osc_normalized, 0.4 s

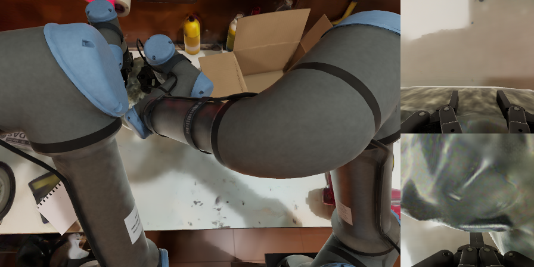R 593 56 138, 21 -10 -97, 98 -1 21, 1. L 664 246 127, 0 0 -100, 98 -21 0, 45. Camera 72 8 908, 44 -3 -90, -2 -100 2

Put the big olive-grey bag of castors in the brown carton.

[-0.037, -0.041, 0.121, -0.001, -0.005, 0.051, 0.99, -0.068, -0.028, 0.120, 0.012, 0.002, 0.053, -0.05]
